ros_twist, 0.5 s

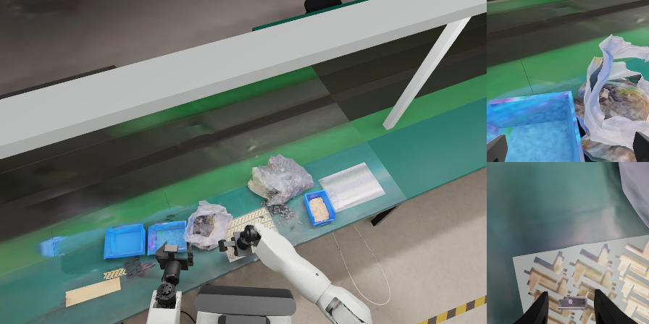R 437 46 18, -9 36 -93, 96 26 0, 33. L 406 264 173, 92 3 -38, 2 -100 -1, 89. Camera 78 9 1430, 49 2 -87, 6 -100 1

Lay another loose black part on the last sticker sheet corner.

right_twist: {linear: {x: 0.037, y: -0.072, z: 0.062}, angular: {x: 0.01, y: 0.00, z: -0.05}}
right_gripper: {position: 0.034}
left_twist: {linear: {x: 0.000, y: 0.000, z: 0.000}, angular: {x: 0.00, y: 0.00, z: 0.00}}
left_gripper: {position: 0.089}
